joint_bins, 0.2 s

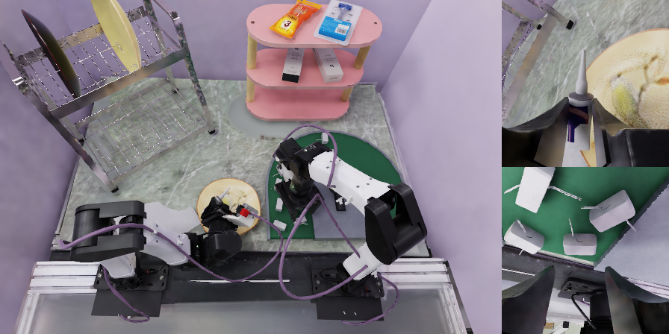R joints 33 90 63 -64 -1 8, 183 -173 81, -3 0 -100, 42 -91 -1, 56. L joints -80 93 24 39 -72 13, 206 73 86, 98 -11 -16, -19 -74 -65, 26. Camera -175 -9 962, 50 -1 -87, 2 -100 3

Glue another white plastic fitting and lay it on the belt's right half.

128 128 128 128 128 128 164 128 128 128 128 128 128 0
